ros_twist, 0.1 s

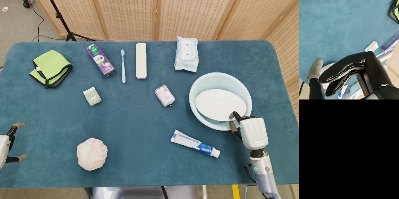R 416 -338 111, 52 55 -65, 71 14 69, 8, tips -13 101 107, -32 112 137, -31 82 86, -44 80 72, -56 85 58. L 325 418 141, 44 -44 -78, 87 1 49, 100, tips 26 62 138, 36 149 138, 39 76 92, 48 77 72, 67 76 67. Camera 221 -25 806, 37 0 -93, 1 -100 1

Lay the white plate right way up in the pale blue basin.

right_twist: {linear: {x: -0.014, y: -0.004, z: 0.012}, angular: {x: 0.00, y: 0.00, z: 0.00}}
right_gripper: {position: 0.031}
right_thumb: {thumb_x: -0.010, thumb_y: -0.015, thumb_z: 0.028}
right_index: {index_x: -0.003, index_y: 0.032, index_z: 0.010}
right_middle: {middle_x: 0.000, middle_y: 0.000, middle_z: 0.000}
right_ring: {ring_x: 0.000, ring_y: 0.000, ring_z: 0.000}
right_little: {little_x: 0.000, little_y: 0.000, little_z: 0.000}
left_twist: {linear: {x: 0.000, y: 0.000, z: 0.000}, angular: {x: 0.00, y: 0.00, z: 0.00}}
left_gripper: {position: 0.100}
left_thumb: {thumb_x: 0.000, thumb_y: 0.000, thumb_z: 0.000}
left_index: {index_x: 0.000, index_y: 0.000, index_z: 0.000}
left_middle: {middle_x: 0.000, middle_y: 0.000, middle_z: 0.000}
left_ring: {ring_x: 0.000, ring_y: 0.000, ring_z: 0.000}
left_little: {little_x: 0.000, little_y: 0.000, little_z: 0.000}
